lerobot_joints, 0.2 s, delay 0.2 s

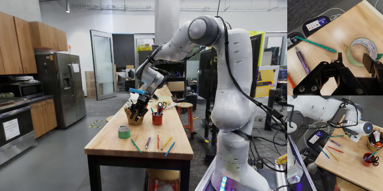R joints -7 4 -5 -129 47 123 54, 531 12 120, 11 60 -80, 99 -14 4, 43. Camera -63 636 440, 62 -76 -19, -78 -63 -1
{"j1.pos": -7.5, "j2.pos": 4.5, "j3.pos": -5.1, "j4.pos": -128.9, "j5.pos": 47.4, "j6.pos": 123.1, "j7.pos": 53.6, "grip.pos": 50}

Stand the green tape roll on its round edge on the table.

{"j1.pos": -6.8, "j2.pos": 5.5, "j3.pos": -4.4, "j4.pos": -129.9, "j5.pos": 52.1, "j6.pos": 126.1, "j7.pos": 56.1, "grip.pos": 50}
